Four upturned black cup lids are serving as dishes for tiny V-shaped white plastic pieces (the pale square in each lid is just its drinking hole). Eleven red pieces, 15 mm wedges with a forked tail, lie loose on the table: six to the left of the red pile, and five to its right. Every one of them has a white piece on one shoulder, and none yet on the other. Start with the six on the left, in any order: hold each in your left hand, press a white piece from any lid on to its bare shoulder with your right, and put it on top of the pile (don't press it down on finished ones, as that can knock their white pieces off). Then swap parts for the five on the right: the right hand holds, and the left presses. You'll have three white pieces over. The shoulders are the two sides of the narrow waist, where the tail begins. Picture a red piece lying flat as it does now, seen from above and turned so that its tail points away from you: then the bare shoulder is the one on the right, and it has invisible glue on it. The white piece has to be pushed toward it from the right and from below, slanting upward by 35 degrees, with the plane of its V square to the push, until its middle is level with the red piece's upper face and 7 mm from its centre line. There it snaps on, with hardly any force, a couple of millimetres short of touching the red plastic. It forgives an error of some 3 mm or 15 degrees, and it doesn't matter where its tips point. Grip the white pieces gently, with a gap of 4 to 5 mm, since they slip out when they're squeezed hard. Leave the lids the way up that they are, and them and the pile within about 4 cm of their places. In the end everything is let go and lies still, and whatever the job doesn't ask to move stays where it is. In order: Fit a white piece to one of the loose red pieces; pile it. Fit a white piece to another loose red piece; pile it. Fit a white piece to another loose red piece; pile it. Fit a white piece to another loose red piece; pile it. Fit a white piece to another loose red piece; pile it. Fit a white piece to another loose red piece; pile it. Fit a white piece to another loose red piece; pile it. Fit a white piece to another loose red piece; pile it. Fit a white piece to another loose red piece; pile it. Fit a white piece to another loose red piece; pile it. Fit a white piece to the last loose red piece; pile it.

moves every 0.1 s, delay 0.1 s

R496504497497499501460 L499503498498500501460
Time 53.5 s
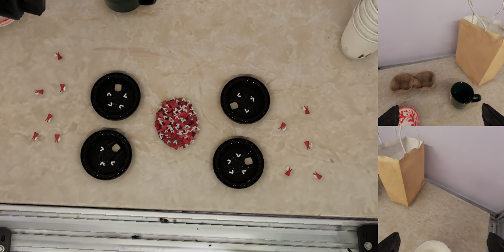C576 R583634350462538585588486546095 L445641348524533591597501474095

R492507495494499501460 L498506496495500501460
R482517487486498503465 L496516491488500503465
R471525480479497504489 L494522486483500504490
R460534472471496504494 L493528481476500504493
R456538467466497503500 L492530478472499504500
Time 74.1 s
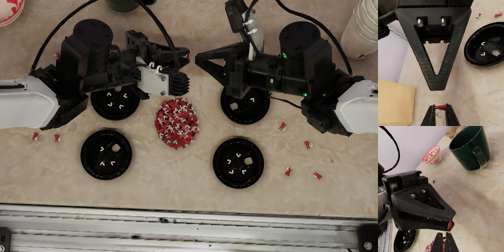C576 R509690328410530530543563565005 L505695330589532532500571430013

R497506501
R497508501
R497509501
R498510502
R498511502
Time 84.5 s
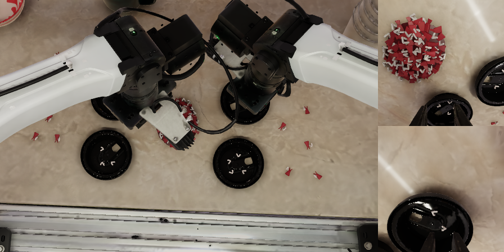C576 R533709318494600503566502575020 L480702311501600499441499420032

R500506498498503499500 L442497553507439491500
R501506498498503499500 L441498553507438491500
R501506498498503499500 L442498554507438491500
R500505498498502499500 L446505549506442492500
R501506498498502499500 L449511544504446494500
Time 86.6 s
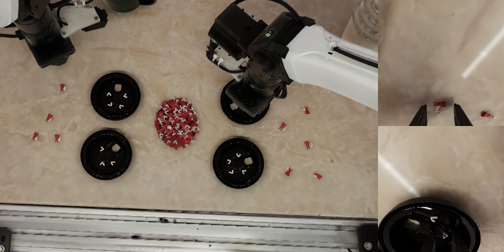C576 R534712317496600501568502573020 L444714338501600503548502412032

hold
hold
hold
hold
hold
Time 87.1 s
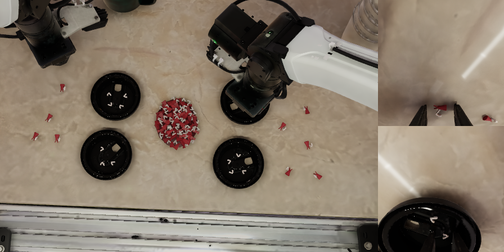C576 R534712317497600501568502573021 L444714338502600503549501413032

hold
R501503499499500499500 L500501499499500501500
R502505499 L499504498
R502507498498500498500 L499507498498500501500
R502507498 L499510497497500501500
R502506499 L499509497497500502500
R501506499 L499507498
R501506499 L499506498
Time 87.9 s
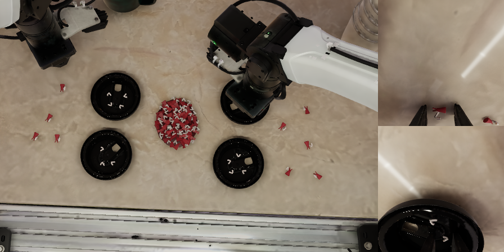C576 R534713317497600500568502573021 L444715338502600502549501413032

R502506498 L499506499
R502506499 L499506499498500501496
R501506499 L499506499
R502506499 L499506499498500501492
R502506499 L499506499498500501495
R502506499498500498486 L500506499498500501484
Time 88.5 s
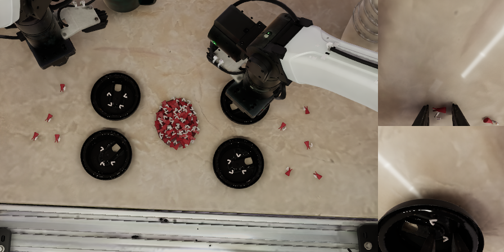C576 R534713317497600500568502573021 L444715338502600502549501413025

R501506498498500499486 L500506499498500501486
R502506498498500498492 L499506499498500501491
R502506499 L499506498
R502506499 L499506498
R502506499 L499506498
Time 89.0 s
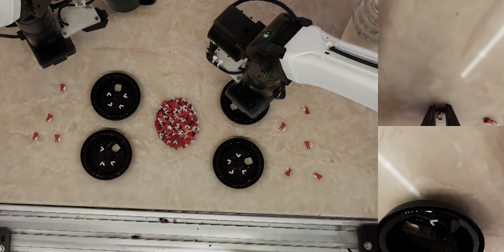C576 R534713317497600499568502573005 L444715338502600501549500413013

R502496499500500499500 L499498499500500500500
R501487500 L500491500
R501471500 L501480500501501499500
R500454501 L503470500502501499500
R498448502502501503500 L511465499506504495500
R497448503504502506500 L520461501511507491500
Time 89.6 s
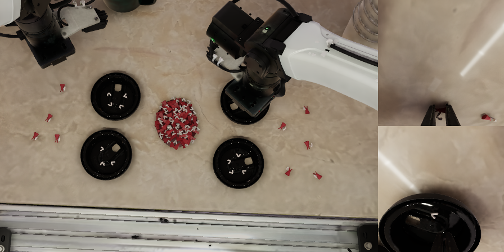C576 R534709317499600498568502573005 L444714337501600500549499413013

R495457502506506513500 L534461500518512485500
R490460505508509520500 L545461499525517480500
R484462509511512529500 L557464500529522476500
R479465513513514536500 L563465505532524474500
R474466520515515541500 L565465510535525473500
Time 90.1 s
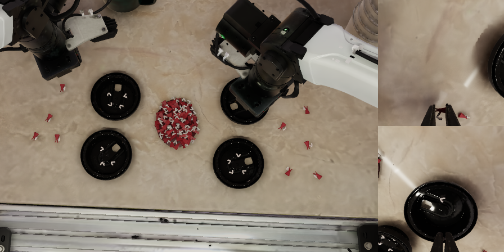C576 R533704314484599502573510567005 L455709332519597513537505407013

R469463525516515544500 L565464512536526472500
R464459528517514546500 L567460512538527471500
R461456529517512547500 L568455513539527470500
R461453530516510548500 L570452512540527470500
R461449531517508549500 L570448511541528470500
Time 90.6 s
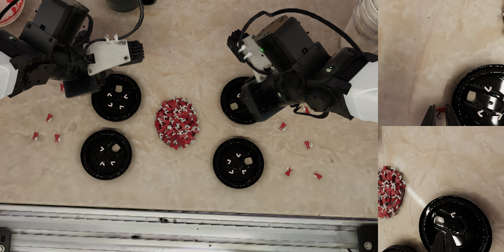C576 R528705316449584517575534557005 L473710329549582529515524404013

R461446531517506549500 L571446510542528470500
R462442530518504549500 L570446508543528470500
R460440530518501546500 L566452506540526472500
R460444530518500543500 L562458503537524474500
R463452527516499535500 L552458503532519478500
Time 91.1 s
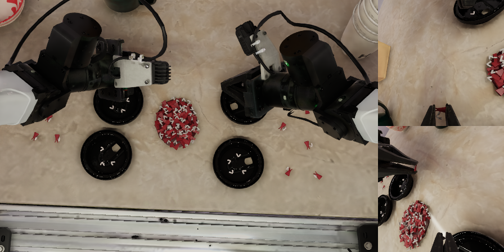C576 R518702322420553528559558557005 L493705330578554534500553415013

R467456523514499528500 L543457503528515481500
R474455519513499522500 L531457503522510485500
R479456516512499517500 L524458505518507488500
R484456515511500513500 L518460505515505491500
R486458513510500511500 L516463504513504492500
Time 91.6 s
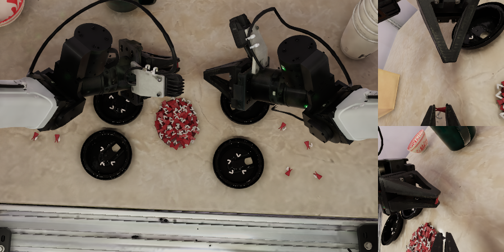C576 R513701325413538531549564559005 L501703330586540532499564423013

R488460512509500510500 L515466503511504493500
R489463511509500509500 L514467502511504493500
R489463510509499509500 L514468502511504493500
R489464510509499509500 L512471502509503494500
R490467509508499508500 L507477501507502495500
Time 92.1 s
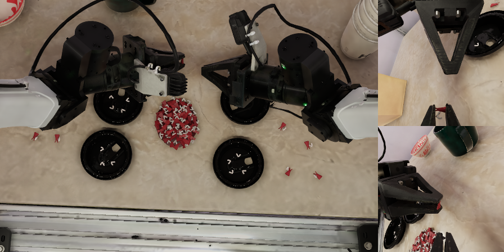C576 R511698327412535532547564561005 L504699330588535532499568427013

R494474506506500506500 L503484502504500497500
R498483502504500503500 L500488501503500498500
R500489500 L500491501
R500493500 L499493501
L499497500
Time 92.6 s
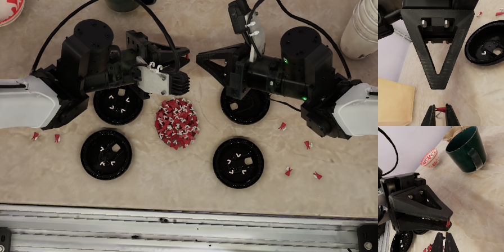C576 R510691329410528534544563564005 L505695331589531532501572430013

R500502499
R500503499 L499503500
R500503499 L499503500
R500503499 L499503500
R501503500 L499503500
R501503500 L499503500
R501503500 L499503500
R501503500 L499503500
R501503500 L499503500
R501503500 L499503500
R501502500 L499503500
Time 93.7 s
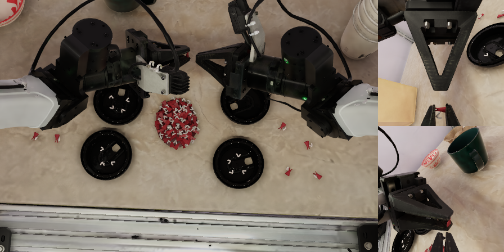C576 R509691328410528533544563564005 L505694331589531533501572430013

L499502500
L499502500
R500501502 L499502500
R499501503 L499502500
R498501504 L499502500
R498501505 L499502499
R497501505 L500502499
R498503505
R498505504
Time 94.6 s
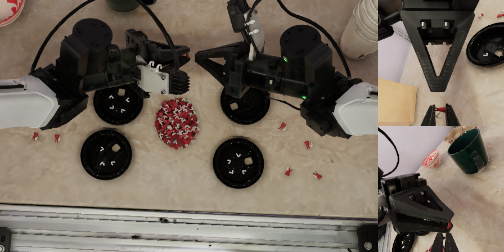C576 R509690329410528534543563565005 L505694331589531532501572430013

R497506504
R497507504
R497507504
R497509503
R498510502
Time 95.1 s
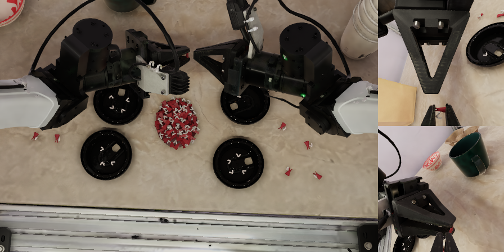C576 R508689330410527534543563565005 L505694330589531532500572430013

R498510502
R498510502
R499509501
R499505500
hold
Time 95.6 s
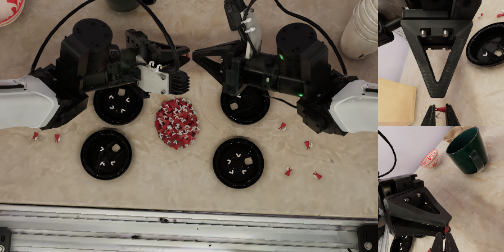C576 R508692330410529533544563564005 L505694330589531532500572430013

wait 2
R499499501
hold
R498500501
hold
R499501500
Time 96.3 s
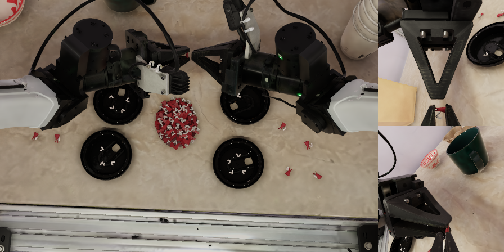C576 R508692330410529533544563564005 L505694331589531533501572430013

R499501501
hold
R498500501
hold
hold
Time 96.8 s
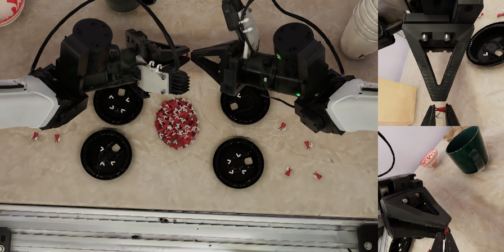C576 R507692330410529533544563564005 L505694331589531533501572430013

R498500501
hold
R498500501
hold
R498499501
R497500501
R496500501
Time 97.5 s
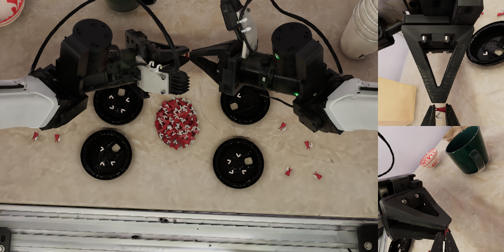C576 R507693331410529533544563564005 L504695331589531533501572430013

R496500501
R496499501
R496499501 L501498499
R496499501 L501498499
R498499501
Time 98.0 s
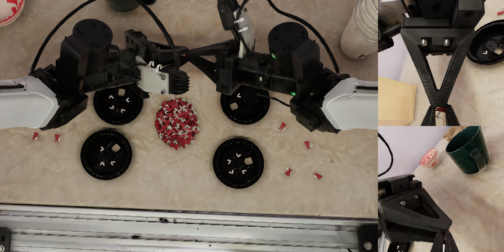C576 R505693331410529533544563564005 L504695331589532533500571430013

R499498501 L501498500
R499498501 L501498500
R499498501 L501498500
R499498501
R499498501
R499498501
R499498501 L501498500
L501498499
L501498499
L501498499
L501498499
R500498500500500501516 L501499499
R500498500500500501516 L501499499
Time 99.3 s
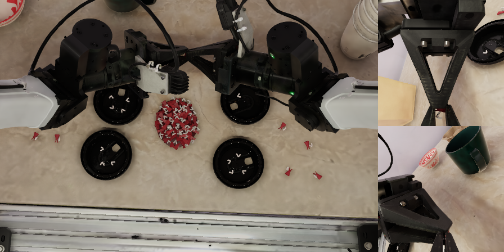C576 R505693331410529533544563564010 L504695331589532533501571430013

R500499500500500501511
R501503499
R501504498
R501504498
R504504497
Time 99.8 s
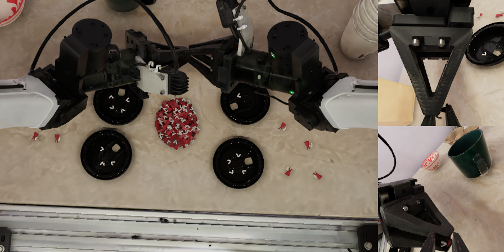C576 R505692332410527534543563565020 L504695330589531532500571430013

R507503496
R514502491499499496500 L500500501499499500500
R522501486499499494500 L500500501498498500500
R528502478499498487500 L500501498489495501500
R530499472501496481500 L498503497480492502500
R529503466503492474500 L496504495465485503500
R531514461503490467500 L495502494454479504500
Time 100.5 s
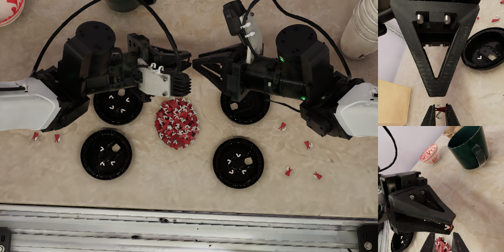C576 R510688326412536532548558567020 L505696328588536530501562422013

R532526455502487461500 L495501493447473505500
R532530453502485458500 L493505490443469507500
R533526455503483457500 L488513488441464510500
R535521456504481457500 L485518485440461513500
R538520455504478457500 L482519484442458515500
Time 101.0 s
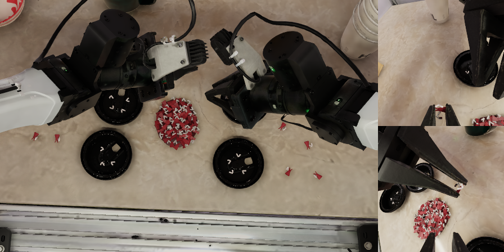C576 R517694312431569522557533575020 L508694325578556527526510404013

R537517452504474458500 L482517483445456517500
R537513451504471459500 L480520481449454519500
R542515454504471457500 L477524481451453522500
R545519458502472458500 L475530480454451524500
R545522462500473459500 L473533479456450527500
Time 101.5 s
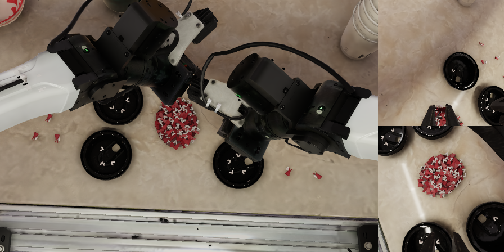C576 R521696296460591509537507593020 L509692321558579522567469432013

R543522470499479465500 L472531477461448529500
R538517478498484472500 L472526477465448530500
R532512486498490480500 L470524478471450530500
R526509491498494485500 L467522480476453530500
R521507494498496489500 L465526483482462529500
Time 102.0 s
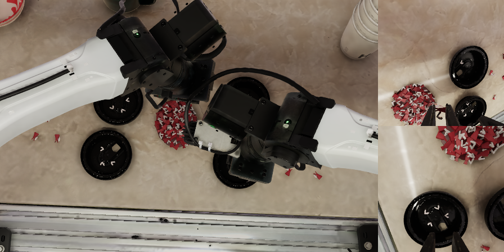C576 R527702289484599504521500598020 L509696315530595512595472488013

R518506494497497490500 L466528485486470527500
R516504495497497492500 L467532488489481524500
R515503495498497492500 L469534491491487521500
R515501495498498493500 L472530494494492517500
R515501495498498493500 L475524496495495515500
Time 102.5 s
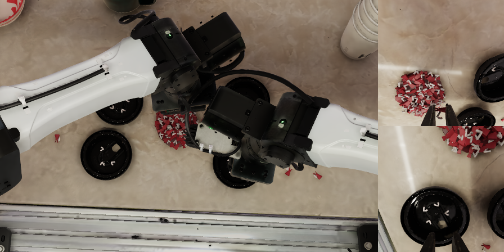C576 R528703289486599503520500598020 L505705312511599505599488512013

R514501495498498493500 L477518497497497513500
R513501495498498494500 L478516497497497512500
R510501496498499495500 L478515497497497512500
R507501497499499497500 L478515497497498512500
R504501499 L478515497497498512500
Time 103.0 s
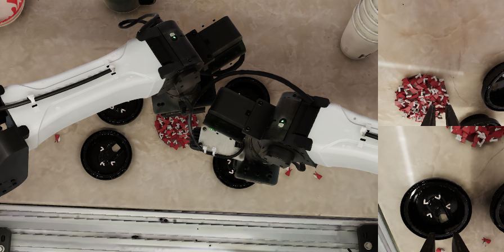C576 R531703288491600501518500598020 L504707312510599504599490513013

L478514497497498512500
L479513497497498512500
L479512497497498511500
L479511498497498511500
L481508498498498510500
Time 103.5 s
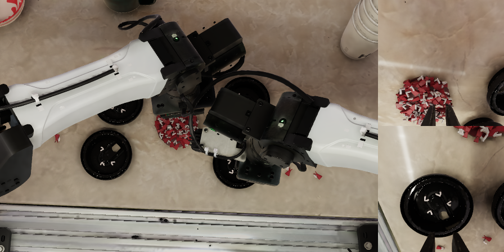C576 R531703288492600501518500598020 L503709311506600503599494513013

L485504498498498507500
L490500499499499505500
L495498500
L499498500
hold
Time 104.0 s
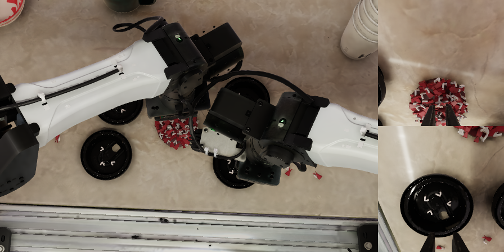C576 R531703288492600501518500598020 L499710311499600502599501514013

hold
hold
hold
hold
hold
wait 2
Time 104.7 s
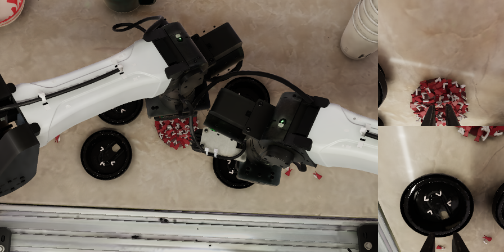C576 R532703287492600501518500598020 L499710310498600502599502514013

hold
hold
L501500500500500499509
L501500500500500499509
L501500500500500499507
hold
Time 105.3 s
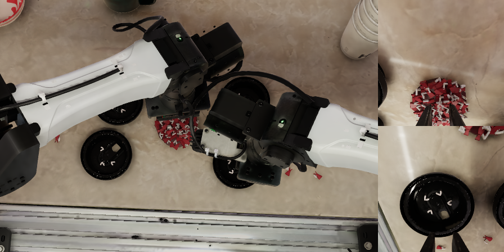C576 R532704287492600501518500598020 L499710310498600502599502514021

hold
hold
L500496499
L499492499
L499482499
L500473500
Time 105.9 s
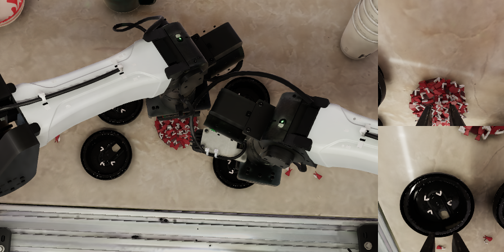C576 R532704287492600501518500598020 L499710310499600502599501514021

R499499500 L495470499500498499500
R498499500 L489473498500496499500
R497499501 L473482496500491500511
R496499502500500501500 L462483497501486498511
R494498503 L455483500503481496507
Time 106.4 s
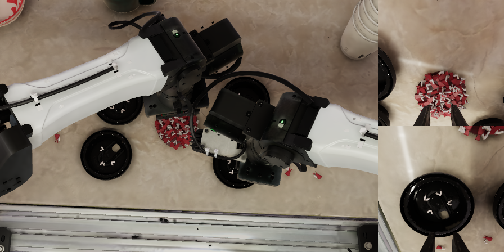C576 R532704287492600501518500598020 L494707309496600500598504519031

R492498503501501502500 L457483506506479493500
R492498503 L473484508506483492500
R491498504 L473488508506483493500
R490498505501500503500 L471491507506482493500
R490498505 L474494504505485494500
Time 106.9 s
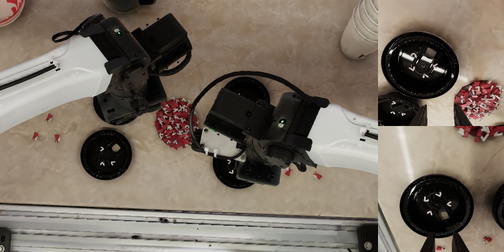C576 R531703288492600501518500598020 L479705309500600502592500540031

R489497505 L469491505506483494500
R488497505 L469490507507482493500
R489497505 L474492506506485494500
R488498506501501503500 L469492506505483495500
R488499505 L468493507506482494500
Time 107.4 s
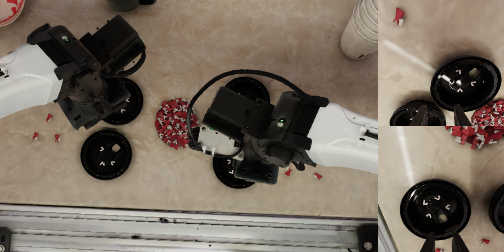C576 R530703288490599502518500598020 L466705309503600505582495557031

R489499504 L472495504505485496500
R488499505 L467494504505484496500
R487499506 L467495505505483495500
R488498506 L471497504504486496500
R488499505500500502500 L470501503503486497500
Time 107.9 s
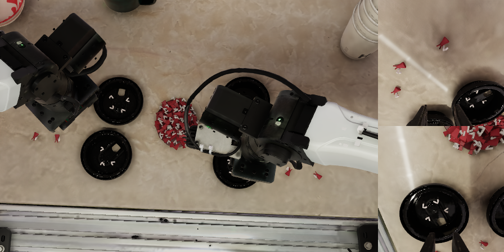C576 R528703289489599503518499598020 L451706309504600508568492573031

R489499505 L477503502502488498500
R489499505501500503500 L477506500501489499500
R488501505500500502500 L480507499499491500500
R489503505 L486507500499493500500
R490504505 L490507499499495500500
